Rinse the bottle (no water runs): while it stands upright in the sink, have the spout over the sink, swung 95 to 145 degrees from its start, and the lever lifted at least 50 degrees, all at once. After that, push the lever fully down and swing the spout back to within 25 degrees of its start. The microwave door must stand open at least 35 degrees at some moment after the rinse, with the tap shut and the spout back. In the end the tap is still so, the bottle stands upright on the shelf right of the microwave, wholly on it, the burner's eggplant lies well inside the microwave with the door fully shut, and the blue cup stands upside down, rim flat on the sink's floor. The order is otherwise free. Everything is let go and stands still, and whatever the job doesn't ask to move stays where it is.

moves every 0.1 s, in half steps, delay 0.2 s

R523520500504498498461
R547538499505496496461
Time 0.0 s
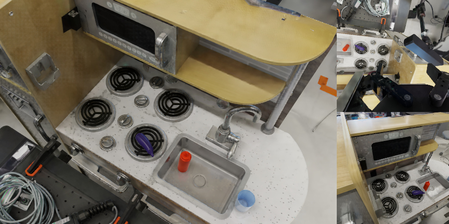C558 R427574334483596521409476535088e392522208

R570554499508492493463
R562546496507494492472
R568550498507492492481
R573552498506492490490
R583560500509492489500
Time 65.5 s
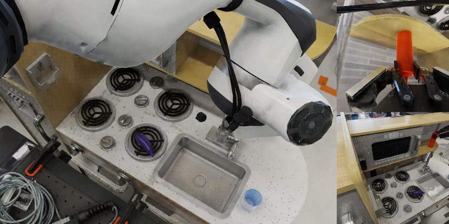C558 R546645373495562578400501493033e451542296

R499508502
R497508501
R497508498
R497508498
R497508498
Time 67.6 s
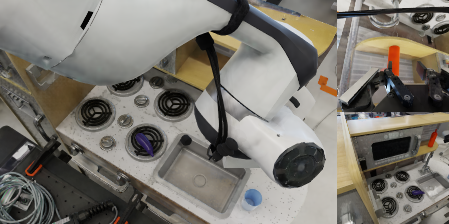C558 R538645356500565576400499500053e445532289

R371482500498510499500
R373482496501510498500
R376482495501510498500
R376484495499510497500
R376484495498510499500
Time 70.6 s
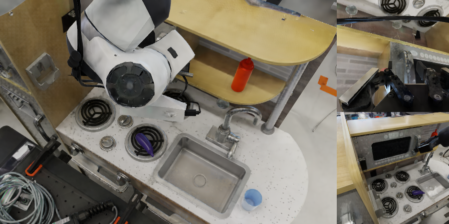C558 R498648382511568572401500515053e425524290

R499494497
R499494497
R499494497
R499494497
R499496497
R499496497
hold
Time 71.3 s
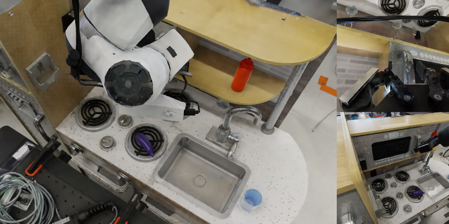C558 R498647382511568572401501515053e425524290

R498500496
R498502496
R498502496
R498502496
R498502496
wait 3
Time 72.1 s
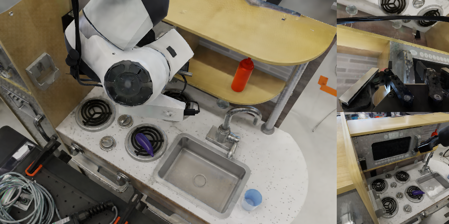C558 R498647381511568572401500515053e425524289

hold
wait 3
R502500501500500500460
R502502501500500500460
R502502501500500500460
R502502501500500500460
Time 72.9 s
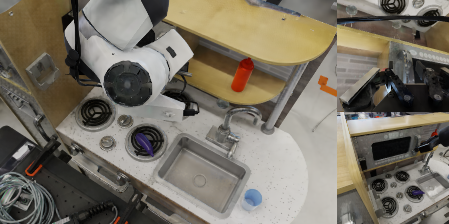C558 R498647381511568572401500515042e425524289

R504500500500500500467
R513502501498502499477
R502500489498500499477
R489500480498500499477
R469500461498498499490
R450500443498496499490
R427500426498492499490
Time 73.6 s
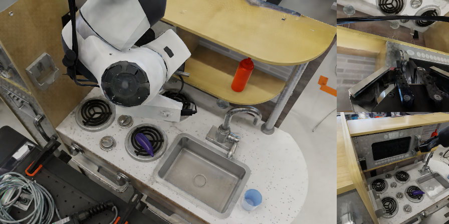C558 R496647381510568573401500514024e424523287

R412500417498490499490
R408500419498488499490
R399498423498488499490
R394498427498488499490
R395498435498488499490
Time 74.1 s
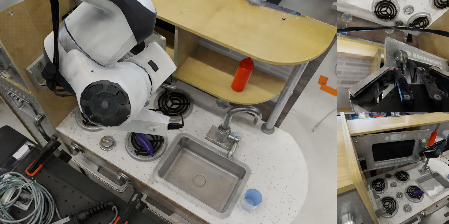C558 R487647371509568573401500512024e422518279

R386498441500486500490
R380498447500486500490
R384498454500486500490
R381498462500486500514
R385498471500486500500
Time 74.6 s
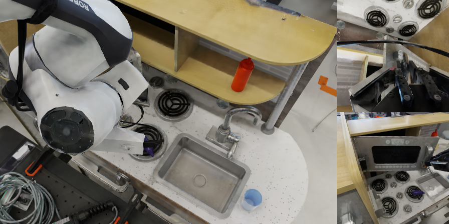C558 R473647361506568573400500509023e420514268

R391498477500486500500
R410496483501488498496
R429494487501490498490
R441494489501490498490
R449494492499492497500
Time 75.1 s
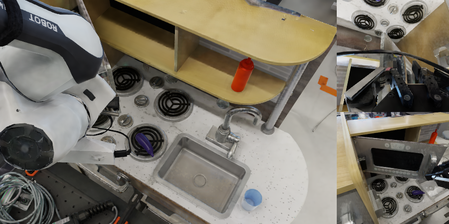C558 R458648357502568573400499504027e418512261

R455494495499492497500
R456494496499494497500
R459496495499494497500
R459496495499494497500
R462496494499494497500
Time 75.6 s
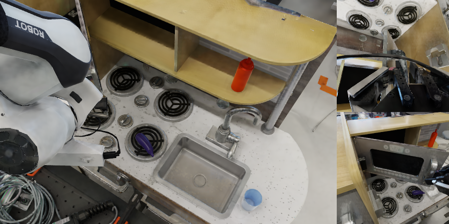C558 R453647356501568573400499502026e417512258

R468496495
R473496498
R478496499
R479496500
R479496500
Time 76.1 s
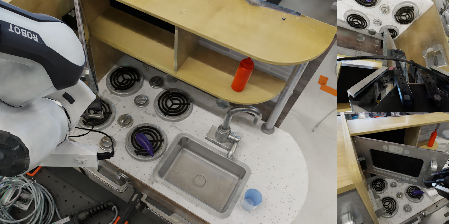C558 R451647355501568573400499501026e417512257

R479496500
R481496501
R487496502
R493496505
R497496505
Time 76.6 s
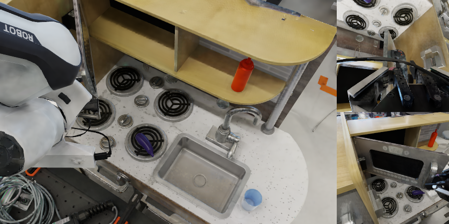C558 R449648354500569573400500500026e417511256

R499496506
R500496507
R500496507
R500496507
R509496477
R516498449
R524498419
R525502420
R546518425497492501500
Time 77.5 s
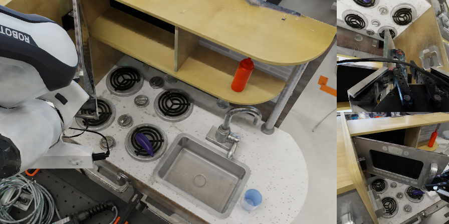C558 R449647352500568573400501499026e417511254

R564532437497484501500
R579548446495480501500
R587562458493478505500
R589576466488478505500
R592584477485476505500
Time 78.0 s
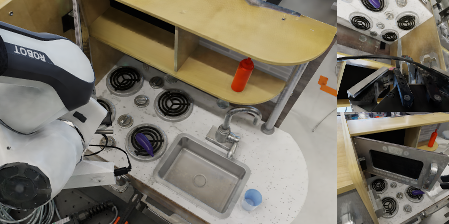C558 R460648343493568573401505486026e420512252

R574578483484482507500
R576584484483482506500
R579588483483480506500
R588592479483476506500
R576582477483482506500
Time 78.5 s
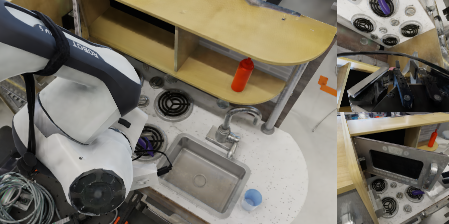C558 R471655344485570570404506474026e424514265

R569592480483480506536e560562616
R562602485483478506536e566574614
R563612490483474506533
R549598487484478507525
R537608491485478505516
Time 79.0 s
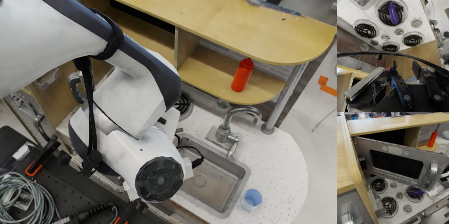C558 R482664345477573564408506461046e431522281

R525616496487478506508
R520624502487476506500
R517606494489482507500
R512610495489482507500
R508612498490482506500
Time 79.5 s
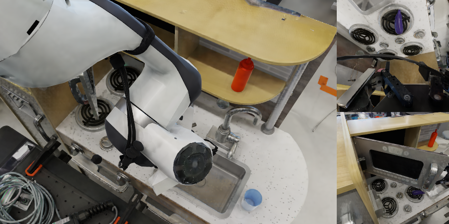C558 R486678350470576558414505449062e437533295

R506614501490482506500
R505600496490486506500
R506596494492488507500e546576536
R506586490492490507500e544570528
R510578487494490506500
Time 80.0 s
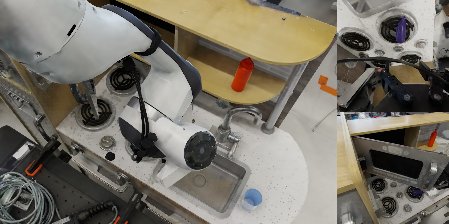C558 R485691356465578552420504440062e441544304

R511572481493492505500
R511566476493492505500
R510562475492494507500
R509558473492494507500
R507554472492496507500
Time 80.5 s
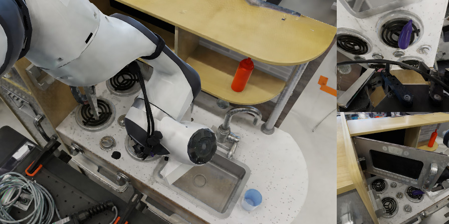C558 R485698359463578550423505436062e444550308

R505552471492496507500
R506552469492496507500
R507548467492496507500
R508542466492498507500
R508538463492498507500
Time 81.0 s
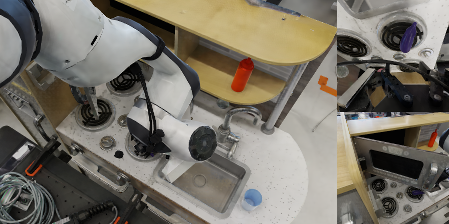C558 R484702361462578549425504434062e444554310

R507534460492500507500
R507534460492500507500e530520492
R507534460492500507500e530520492
R507530467494502506500
R508522479495502504500
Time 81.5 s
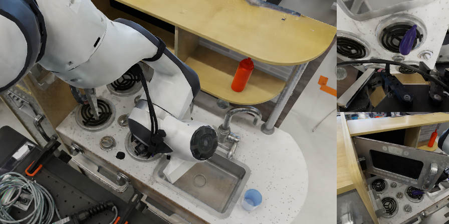C558 R484704359460579547426503433062e446555310

R502510492
hold
R495496509
R496494507
R497496501
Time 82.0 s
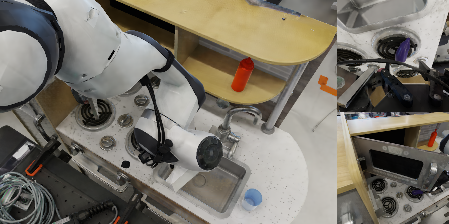C558 R486707356459579546425500434062e449557309

R498496496
R498498496
R498498496
R499498495
R499498495
R499498495
R499498495
R498498496
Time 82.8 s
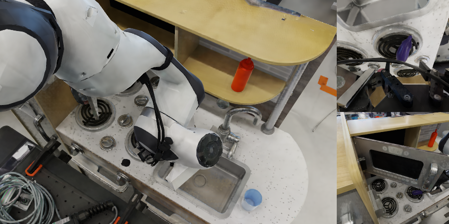C558 R486707357459579546425500433062e449557309

R498498496
hold
hold
R499496502
R499496502
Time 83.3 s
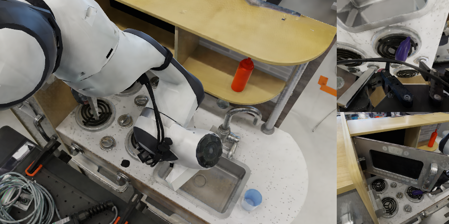C558 R485707356459579546425500433062e448558310

R499496502
R498522508
R495548513
R493560517
R495570520
R504566521
R510558522
R514546520
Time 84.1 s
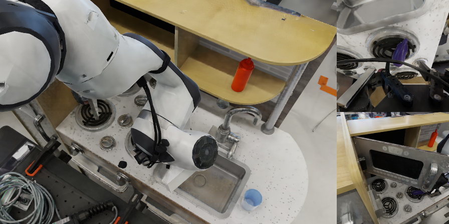C558 R482712357458579544426498433062e449560311

R517536519505502496500
R515530518505502496500
R516526516505502496500
R514526515505502496460
R513526517505500496460
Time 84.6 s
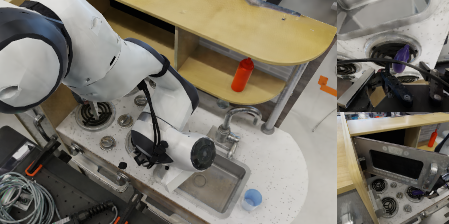C558 R482715357458579544425497433062e449564312

R514526515505500496460
R511524513504500498460e518520497
R509518508504500498460e517514494
R507508504503500499468
R516472500501500498475
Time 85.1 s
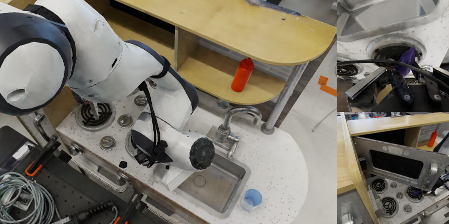C558 R483718359459579546425499433026e450565312

R521440500500500500475
R523410504500500500475
R523382504
R520364502
R511356497496498507490
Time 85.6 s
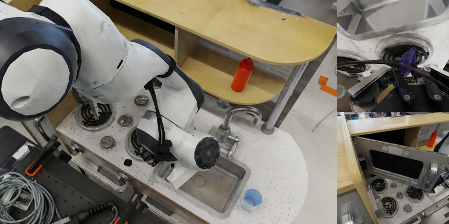C558 R491710362462579548425504434026e451561310

R491386488495498509490
R476422482495498509490e482436471
R463454476494498510490e484454479
R459472474492498509490
R463478476492498509490
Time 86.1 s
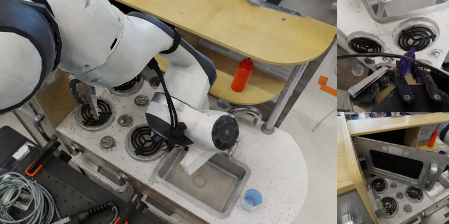C558 R495697364463579549425505434026e450554306

R467476481495498509490
R473474487496498507490
R481476493
R489484496
R494492499
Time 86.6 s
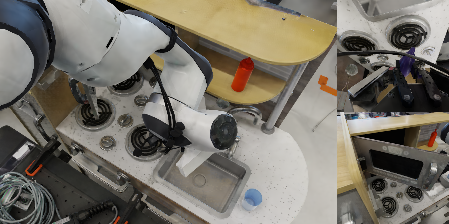C558 R491695361460579546425501434026e449551305

hold
R504506498
R505508499
R505506499
R504506500
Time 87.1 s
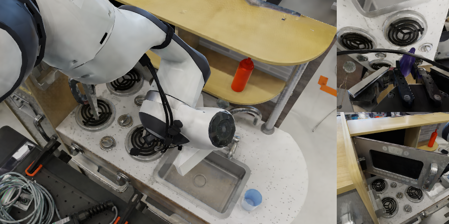C558 R490693361459579546425500434026e448549304

R503506502
R503508502
R502508504
R503508502
R503506502
R505504503
R506502506
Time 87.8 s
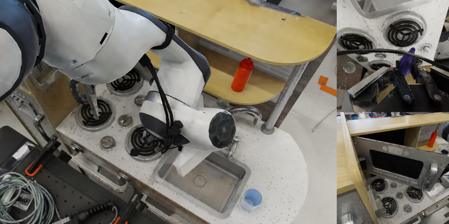C558 R490694360459579546425500434026e448549305

R506502506
R504500505
hold
hold
hold
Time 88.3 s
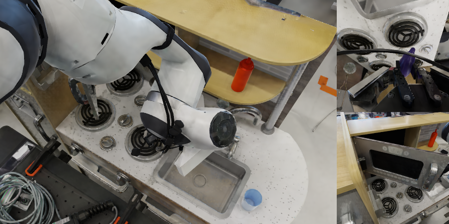C558 R491694361459579546425500433026e448550305

hold
R500476507507516504490
R500454512513530505490
R500432516518544508490
R496414514520550509490
R493402508520554509490
R493396505520556509490
